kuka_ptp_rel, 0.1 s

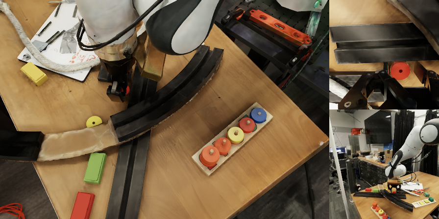R joints 6 34 -16 -115 16 146 34, 593 -113 16, -1 1 -100, 82 58 0, 49. Camera 778 199 596, -33 -31 -89, -70 71 1

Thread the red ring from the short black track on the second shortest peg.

PTP_REL {A1 0.05, A2 0.04, A3 -0.08, A4 0.04, A5 0.09, A6 -0.03, A7 -0.08}
GRIP(48.0)
